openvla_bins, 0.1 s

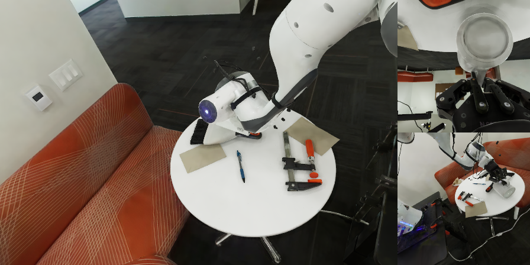R 217 -144 899, 57 -24 79, -81 -32 49, 14. Camera 703, -19 -67 -72

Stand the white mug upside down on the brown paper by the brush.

121 128 123 119 127 139 0
